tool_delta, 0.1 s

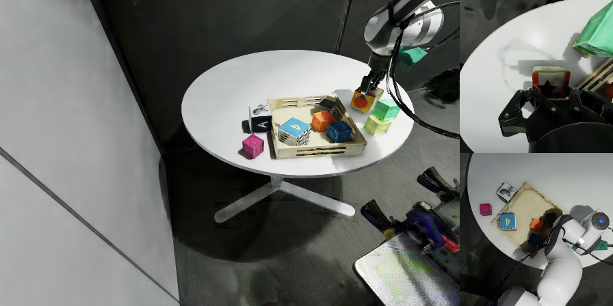R 502 508 781, 0 100 0, -78 0 -63, 66. Camera 568, -6 71 70, 100 9 0

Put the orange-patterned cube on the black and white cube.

R505503480500501500459
